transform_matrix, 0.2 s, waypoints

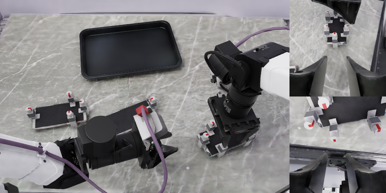R 174 -210 107, 2 -2 -100, 19 -98 2, 36. L 157 -59 129, 34 -93 -17, -94 -34 0, 36. Camera -116 2 711, 57 0 -82, 0 -100 0
right matrix: 0.981 0.192 0.024 0.174 0.193 -0.981 -0.020 -0.210 0.020 0.024 -1.000 0.107; gripper: 0.036
left matrix: 0.055 -0.939 0.339 0.157 -0.157 -0.343 -0.926 -0.059 0.986 -0.002 -0.167 0.129; gripper: 0.036

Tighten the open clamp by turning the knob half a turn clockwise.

right matrix: 0.718 0.696 0.013 0.180 0.695 -0.718 0.049 -0.205 0.044 -0.026 -0.999 0.109
left matrix: 0.073 -0.939 0.335 0.158 -0.203 -0.343 -0.917 -0.054 0.976 -0.001 -0.216 0.113
